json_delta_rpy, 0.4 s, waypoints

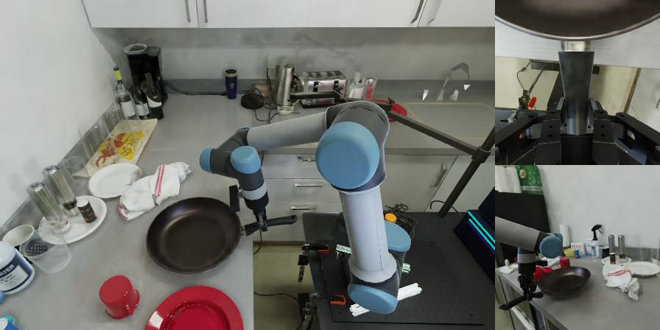R 366 -88 72, -21 -2 -98, 10 -99 -1, 26. Camera 408 510 801, 2 -78 -62, -100 -2 0

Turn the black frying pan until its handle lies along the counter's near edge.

{"arm": {"position": {"x": 31.6, "y": -101.1, "z": 0.2}, "rotation": {"roll": 0.0, "pitch": -0.4, "yaw": 31.0}, "grip": 0.00}}
